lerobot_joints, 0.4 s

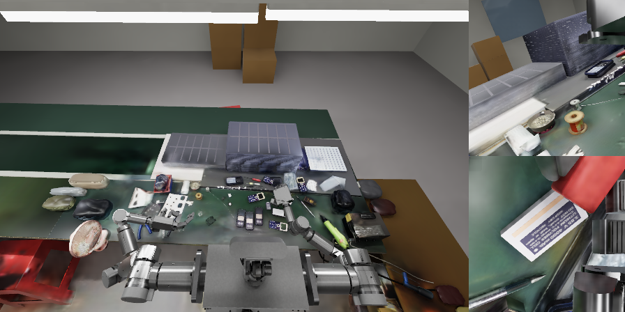R joints -90 82 -145 107 109 51 44, 512 -245 25, 18 -24 -95, -92 30 -25, 26, tips -58 -71 132, -67 -111 133, -36 -112 119, -5 -90 64. L joints -81 -47 -129 91 -113 -125 -10, 362 426 119, 94 0 -35, 0 -100 1, 129, tips -62 47 147, -95 192 126, -74 219 119, -11 105 32. Camera -84 59 1220, 62 1 -78, 1 -100 -1
{"right_j1.pos": -90.0, "right_j2.pos": 81.6, "right_j3.pos": -145.4, "right_j4.pos": 107.4, "right_j5.pos": 108.6, "right_j6.pos": 50.5, "right_j7.pos": 43.8, "right_grip.pos": 21, "right_thumb_x.pos": -58.5, "right_thumb_y.pos": -71.2, "right_thumb_z.pos": 132.5, "right_index_x.pos": -67.0, "right_index_y.pos": -110.9, "right_index_z.pos": 133.0, "right_middle_x.pos": -36.2, "right_middle_y.pos": -111.6, "right_middle_z.pos": 119.0, "right_ring_x.pos": -5.5, "right_ring_y.pos": -89.9, "right_ring_z.pos": 64.2, "left_j1.pos": -80.9, "left_j2.pos": -47.1, "left_j3.pos": -129.2, "left_j4.pos": 90.6, "left_j5.pos": -113.1, "left_j6.pos": -124.9, "left_j7.pos": -10.2, "left_grip.pos": 100, "left_thumb_x.pos": -61.8, "left_thumb_y.pos": 47.1, "left_thumb_z.pos": 146.7, "left_index_x.pos": -94.7, "left_index_y.pos": 191.9, "left_index_z.pos": 126.1, "left_middle_x.pos": -73.6, "left_middle_y.pos": 218.6, "left_middle_z.pos": 119.1, "left_ring_x.pos": -11.0, "left_ring_y.pos": 104.8, "left_ring_z.pos": 32.3}

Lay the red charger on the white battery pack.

{"right_j1.pos": -91.8, "right_j2.pos": 102.4, "right_j3.pos": -142.3, "right_j4.pos": 94.1, "right_j5.pos": 88.6, "right_j6.pos": 70.6, "right_j7.pos": 45.7, "right_grip.pos": 20, "right_thumb_x.pos": -58.6, "right_thumb_y.pos": -71.3, "right_thumb_z.pos": 132.4, "right_index_x.pos": -67.0, "right_index_y.pos": -110.9, "right_index_z.pos": 133.0, "right_middle_x.pos": -36.0, "right_middle_y.pos": -111.1, "right_middle_z.pos": 118.4, "right_ring_x.pos": -5.5, "right_ring_y.pos": -89.8, "right_ring_z.pos": 63.8, "left_j1.pos": -80.9, "left_j2.pos": -47.1, "left_j3.pos": -129.2, "left_j4.pos": 90.6, "left_j5.pos": -113.1, "left_j6.pos": -124.9, "left_j7.pos": -10.2, "left_grip.pos": 100, "left_thumb_x.pos": -61.7, "left_thumb_y.pos": 47.0, "left_thumb_z.pos": 146.6, "left_index_x.pos": -94.7, "left_index_y.pos": 191.9, "left_index_z.pos": 126.1, "left_middle_x.pos": -73.6, "left_middle_y.pos": 218.6, "left_middle_z.pos": 119.1, "left_ring_x.pos": -11.0, "left_ring_y.pos": 104.8, "left_ring_z.pos": 32.3}
